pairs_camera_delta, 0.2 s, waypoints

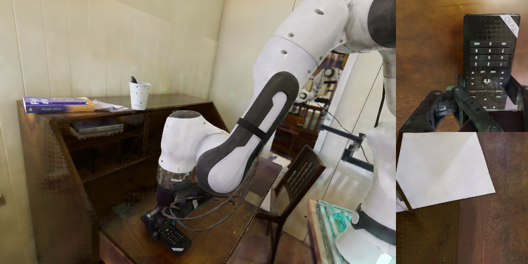R -95 278 539, -19 93 32, -64 13 -76, 56. Camera 474, 16 -93 -32

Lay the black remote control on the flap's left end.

position x=-12 y=+14 z=+8 rotation rx=+1.1 ry=-0.3 rz=-0.2 grip=-41
